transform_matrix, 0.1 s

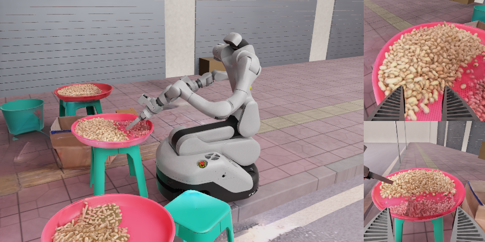R 359 -247 622, 93 3 -35, 4 -100 1, 119. L 646 -41 548, 65 -40 -65, -52 -85 0, 75. Camera 956 1752 1231, -32 -88 -34, -94 34 0
right matrix: 0.353 0.039 0.935 0.359 0.020 -0.999 0.034 -0.247 0.935 0.007 -0.353 0.622; gripper: 0.119
left matrix: 0.552 -0.523 0.649 0.646 -0.336 -0.852 -0.401 -0.041 0.763 0.003 -0.646 0.548; gripper: 0.075

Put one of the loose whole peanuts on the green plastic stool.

left matrix: 0.551 -0.488 0.677 0.669 -0.308 -0.873 -0.379 -0.050 0.775 0.000 -0.631 0.540; gripper: 0.036
